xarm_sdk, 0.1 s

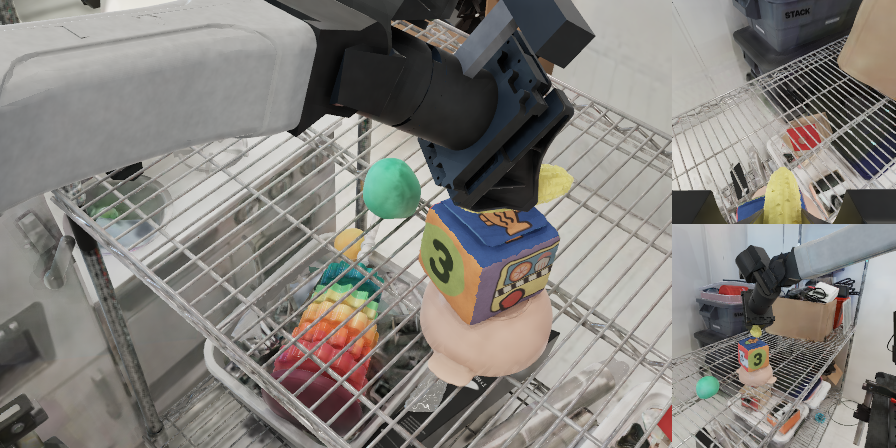R 625 -30 180, 71 -44 -55, -54 -84 -3, 28. Camera 235 -228 605, 47 47 -75, 71 -71 0
arm.set_servo_cartesian([624.6, -29.5, 180.3, -176.7, -56.2, -35.6])
arm.set_gripper_position(325)

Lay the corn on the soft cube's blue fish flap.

arm.set_servo_cartesian([628.7, -20.7, 165.9, -177.5, -55.5, -33.6])
arm.set_gripper_position(262)
